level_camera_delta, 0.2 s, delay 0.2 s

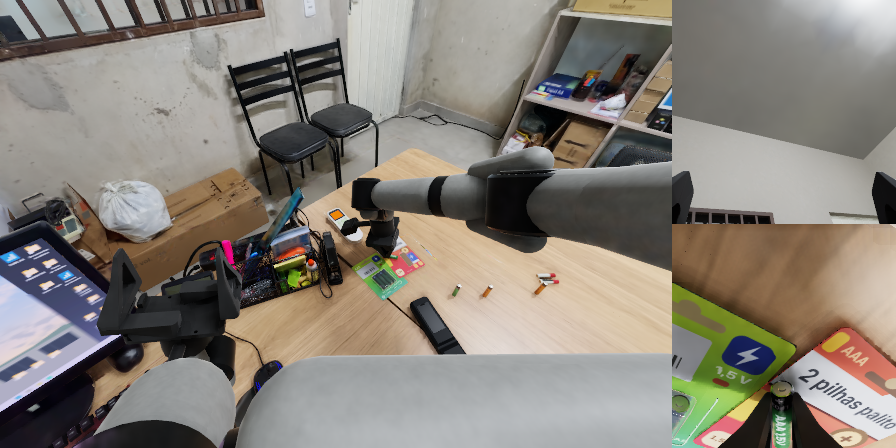R 124 583 456, 20 98 -7, 34 0 94, 9. L -180 230 175, 18 -95 26, 95 23 19, 89. Base. Camera 602, -2 72 70, 100 2 0

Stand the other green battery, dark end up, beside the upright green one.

R503499499500500499491 L500500500500500500500 B500500500
